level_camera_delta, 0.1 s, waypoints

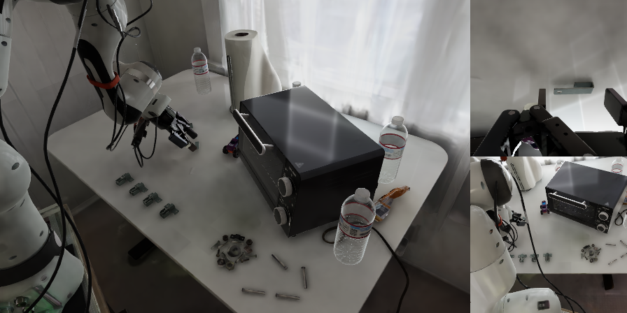R -192 624 876, 57 82 4, -7 -1 100, 67. Camera 647, -5 62 78, 100 9 0

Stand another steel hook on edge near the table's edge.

R498507500499498500499
